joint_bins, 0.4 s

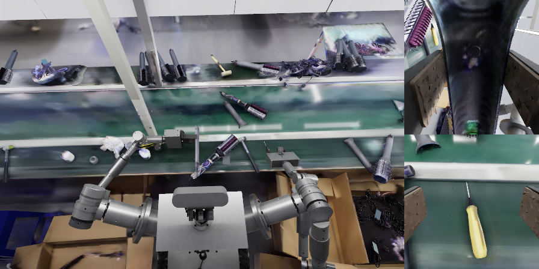R joints 60 -104 -69 -133 32 55 -11, 366 -436 124, 77 2 -64, 2 -100 1, 78. L joints 65 96 -74 -88 -106 55 -12, 414 25 200, -1 -100 0, 1 0 100, 44. Camera -130 -6 1287, 46 -1 -89, -3 -100 -1

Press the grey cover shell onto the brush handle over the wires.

152 133 115 150 166 135 135 254 128 128 128 128 128 128 128 132
